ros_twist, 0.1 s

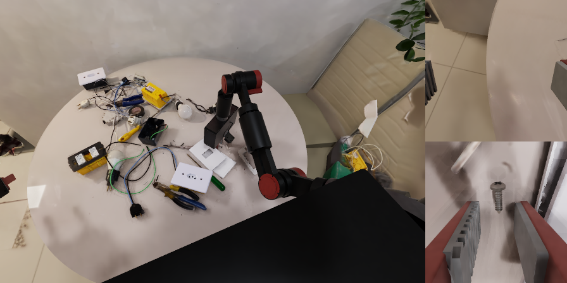R 505 -213 15, 6 4 -100, -56 83 0, 19. L 541 448 131, 76 -1 -65, -1 -100 1, 70. Base. Head -22 55. Camera 104 -25 658, 53 -22 -82, -38 -93 0

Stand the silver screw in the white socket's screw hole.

right_twist: {linear: {x: -0.011, y: -0.010, z: 0.001}, angular: {x: 0.00, y: -0.01, z: 0.07}}
right_gripper: {position: 0.018}
left_twist: {linear: {x: 0.000, y: 0.000, z: 0.000}, angular: {x: 0.00, y: 0.00, z: 0.00}}
left_gripper: {position: 0.070}
cmd_vel: {linear: {x: 0.000, y: 0.000}, angular: {z: 0.00}}
head: {pan: 0.00, tilt: 0.00}
